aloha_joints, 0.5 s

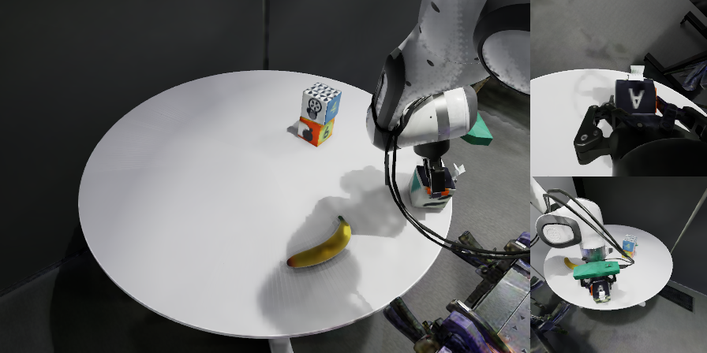R joints 31 54 -44 -126 43 148 -87, 423 -226 57, -25 -22 -94, -69 73 1, 84. Camera 215 473 679, 55 -45 -70, -64 -77 1
[0.539, 0.951, -0.774, -2.207, 0.745, 2.589, -1.518, 1.00]

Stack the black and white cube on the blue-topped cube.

[0.541, 0.978, -0.770, -2.196, 0.758, 2.598, -1.518, 0.52]
